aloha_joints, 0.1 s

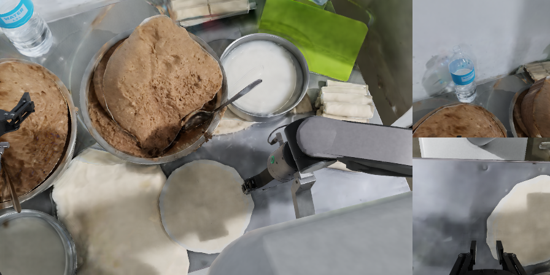R joints 25 42 -70 -106 -57 -28 63, 245 -69 42, 1 23 -97, 0 97 23, 30. L joints 9 18 -21 -117 2 55 -42, 460 328 266, 78 -20 -59, -25 -97 1, 70. Camera 112 76 951, 28 -8 -96, -27 -96 0
[0.152, 0.320, -0.373, -2.048, 0.036, 0.952, -0.731, 1.00, 0.435, 0.726, -1.222, -1.844, -1.003, -0.492, 1.099, 0.42]

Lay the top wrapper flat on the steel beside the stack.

[0.152, 0.320, -0.373, -2.048, 0.036, 0.952, -0.731, 1.00, 0.444, 0.633, -1.258, -1.779, -1.025, -0.468, 1.164, 0.43]
